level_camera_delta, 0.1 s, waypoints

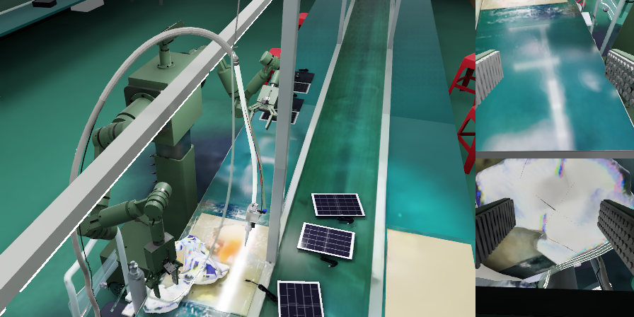R -240 1226 1010, 3 100 -3, -67 0 -74, 70. L 93 1079 1843, -36 57 -74, -90 0 44, 83. Camera 1277, 0 56 83, 100 0 0

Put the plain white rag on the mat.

R499506500500500500503 L501500500500499500502
